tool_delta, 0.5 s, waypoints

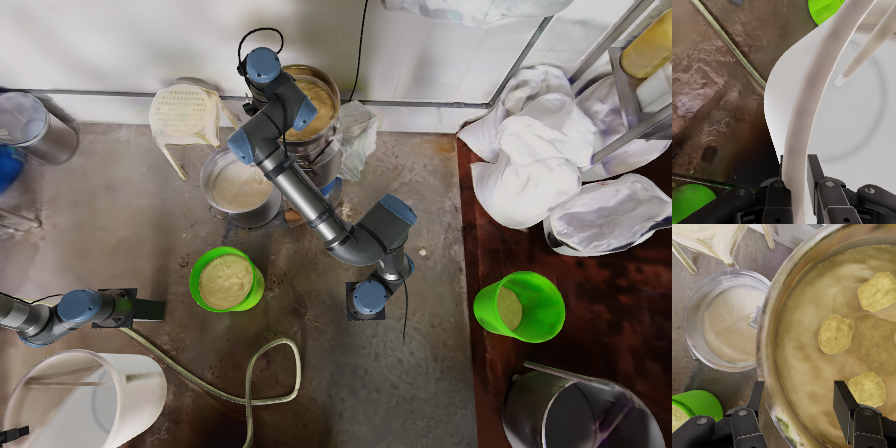R -208 934 645, -16 95 27, 88 2 47, 49. L -800 1002 -260, 24 97 8, 91 -25 33, 13. Camera 1772, 1 96 28, 100 -1 0

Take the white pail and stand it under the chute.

R500500500500500500499 L486519505500501497487
